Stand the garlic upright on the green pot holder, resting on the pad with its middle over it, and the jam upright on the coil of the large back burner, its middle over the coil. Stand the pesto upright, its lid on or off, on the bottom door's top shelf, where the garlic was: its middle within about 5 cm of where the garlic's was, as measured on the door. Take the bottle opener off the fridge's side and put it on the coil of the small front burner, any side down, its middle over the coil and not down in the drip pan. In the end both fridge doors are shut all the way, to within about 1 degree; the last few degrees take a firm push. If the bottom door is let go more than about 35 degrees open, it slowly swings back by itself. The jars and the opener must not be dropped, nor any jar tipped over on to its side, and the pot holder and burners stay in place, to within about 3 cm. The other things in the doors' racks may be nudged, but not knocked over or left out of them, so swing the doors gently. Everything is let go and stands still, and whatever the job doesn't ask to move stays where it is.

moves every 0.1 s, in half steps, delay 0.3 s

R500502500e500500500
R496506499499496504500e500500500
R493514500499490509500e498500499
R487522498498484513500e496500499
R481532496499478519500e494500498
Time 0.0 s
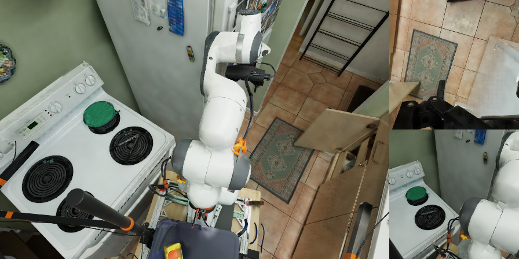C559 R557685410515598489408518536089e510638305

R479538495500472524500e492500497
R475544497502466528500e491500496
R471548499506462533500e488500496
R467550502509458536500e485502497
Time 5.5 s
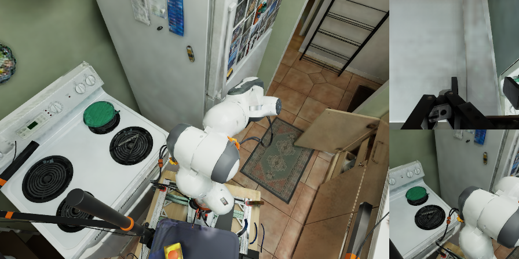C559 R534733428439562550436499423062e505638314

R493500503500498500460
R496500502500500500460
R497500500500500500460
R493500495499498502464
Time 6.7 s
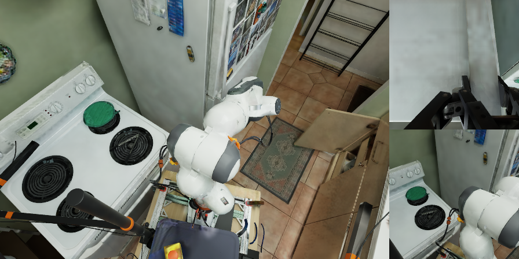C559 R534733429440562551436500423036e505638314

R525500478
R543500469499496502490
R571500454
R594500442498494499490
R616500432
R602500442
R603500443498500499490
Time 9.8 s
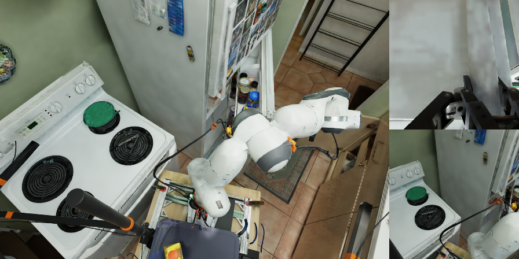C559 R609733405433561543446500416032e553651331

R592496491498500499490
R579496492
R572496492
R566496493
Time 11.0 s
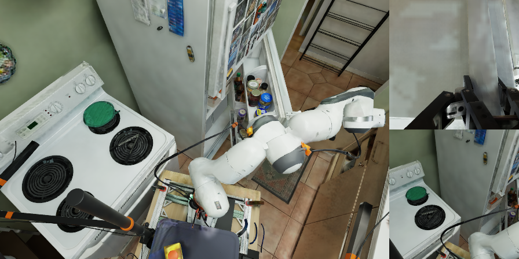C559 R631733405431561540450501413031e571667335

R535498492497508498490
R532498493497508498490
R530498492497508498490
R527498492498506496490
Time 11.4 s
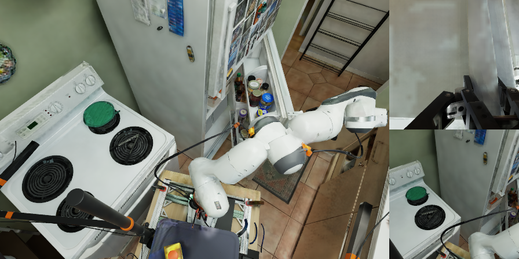C559 R633733405431561540450500413031e573669335

R523498492
R516498491
R510498490
R502498490
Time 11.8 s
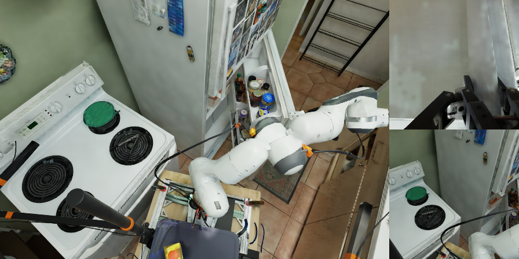C559 R635733405432562540449500414031e574670335

R498498489
R495498489
R495498489
R495498489
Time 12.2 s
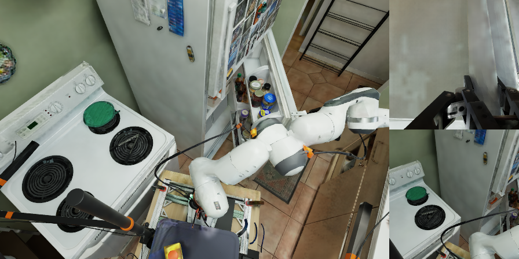C559 R637733405434562541447500415030e575671335

R495498489
R495496489
R495498489
R495498489
R495498489
R495498489500498500538
R495498489500498500538
R495498489500498500538
R491494499502498501529
R484494509503496502521
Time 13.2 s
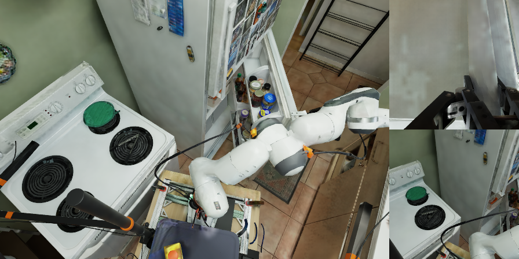C559 R638733405434563541447500415034e575671335

R484494513503496502512
R486496512
R491496509
R494498505
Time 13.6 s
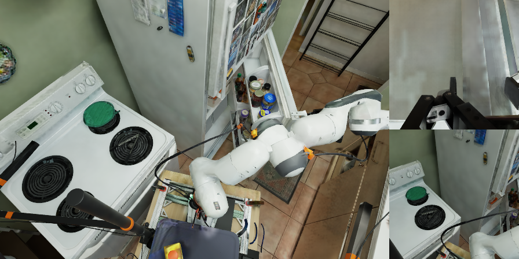C559 R638733403434563541447499415066e575671334

R497498500
hold
hold
hold
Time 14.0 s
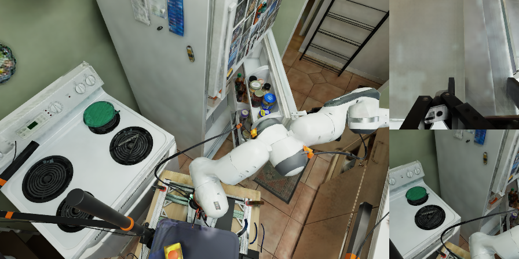C559 R637733404433563540448500414068e575671334

hold
R505466493493514493500
R510430490487524484500
R512404489480536476500
R507388493476542471500
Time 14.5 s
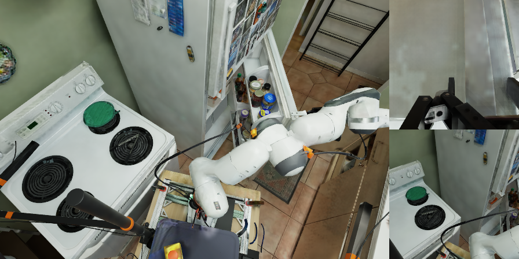C559 R637732404433563541448500415068e574670334

R489406502471544472514
R472430509466544472514
R454462517462542474511
R444482524462542474500
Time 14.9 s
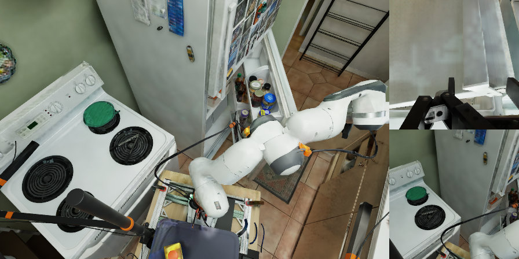C559 R639719402446571545436501423069e566661332

R438490525463542476500
R438492525464544475500
R437498527464546475500
R434504532466546476500
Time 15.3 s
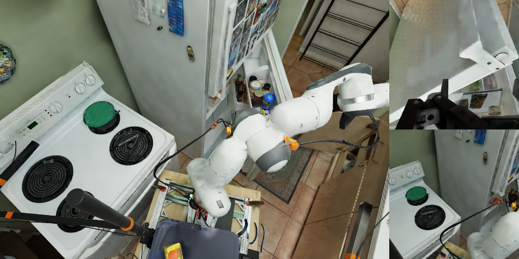C559 R634709406464583542423499437082e549649330

R431520540469546478500
R432534545472544481500
R448536539480538483500
R451540542481536485500
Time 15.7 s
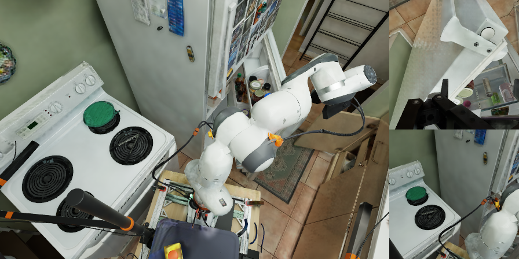C559 R624709411480592533411497454082e535642327

R453540543483538483500
R460534540483536483500
R454534548483536483500
R454530548484536484500
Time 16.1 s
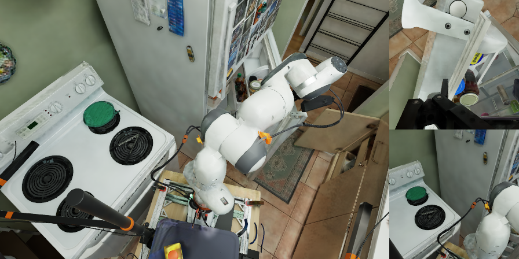C559 R613715416489596525405497470082e527640325

R460526547485534482500
R476516537490526486500
R483510535493522485500
R490506532493520485500
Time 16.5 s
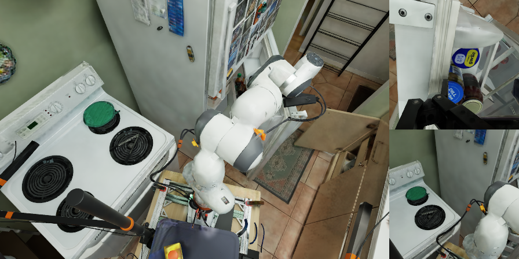C559 R604721422496598518401498486082e524639325

R492506533493520485500
R490504535495516487500
R493502534496514488500
R499502533496512488500
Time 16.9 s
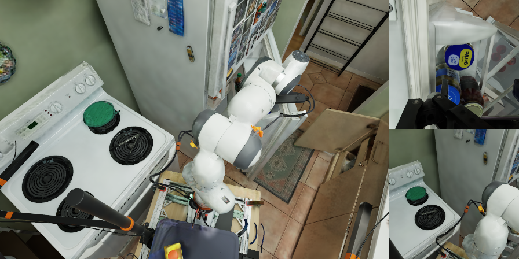C559 R599725425500599513400500496082e522639326

R503502531496512488500
R503502534498512489500
R502502536498512489500
R506502533498510489500
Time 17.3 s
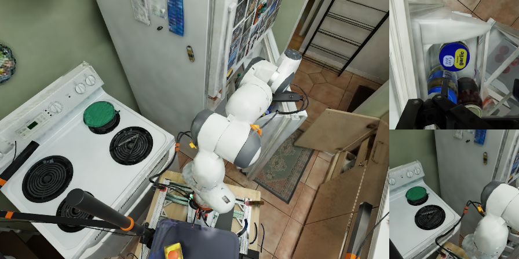C559 R596727426502600510400502502082e522639326

R510500531500506490500
R515498530500504490500
R517496529501504491500
R518496530501504491500
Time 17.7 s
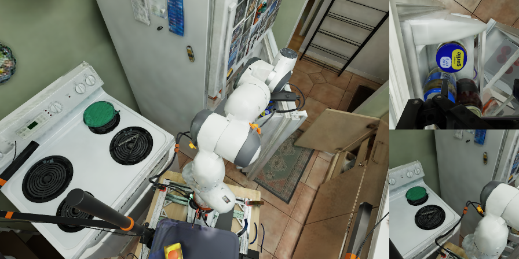C559 R594727427503600508400503506082e522639326

R517496529502504490500
R513496526501502491500
R510496521
R507494515
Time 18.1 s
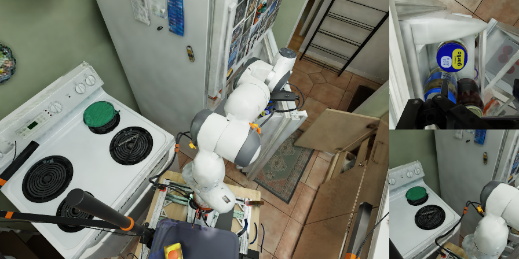C559 R594728428505600508400504507082e522639327

R507494507
R505496503
hold
R501500496
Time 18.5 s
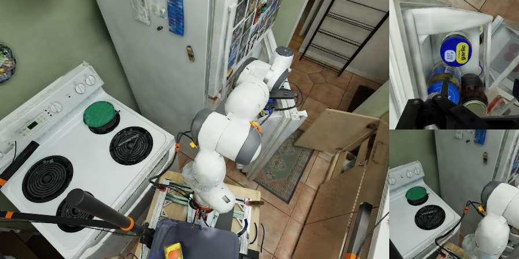C559 R595727431508599508401507507082e522640328

R499500494
R499500494
R499500494
R499500494
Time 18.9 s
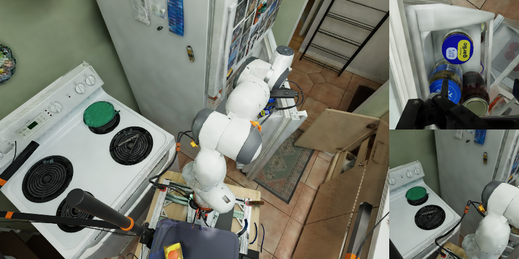C559 R596727431508599508401507507082e523640328

R499500494
R499500494
R499500494
R504530491499494492500
R508558489499490480500
R507572490500488476500
R503590492502486472500
R500594493503484471500
R496574495504488476500
R495568497504488481500
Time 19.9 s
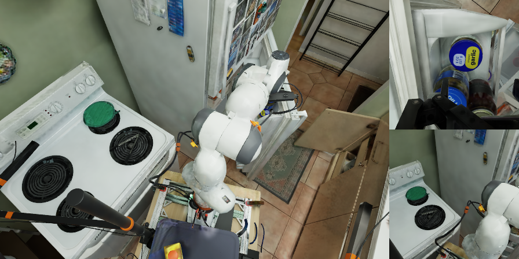C559 R598734429516599507401516503082e523640328

R498562499505490482500
R504560505505492486500
R505562506504496491500
R510560510505498496500
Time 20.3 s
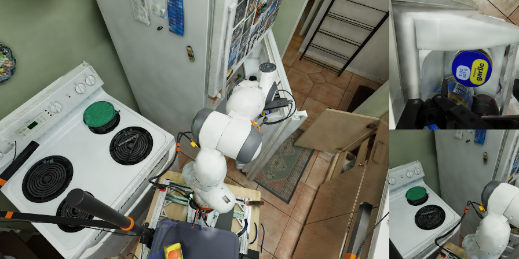C559 R600745428527596507404527496082e523640329

R515560510507498497500
R519558511507498497500
R519556511
R515546510
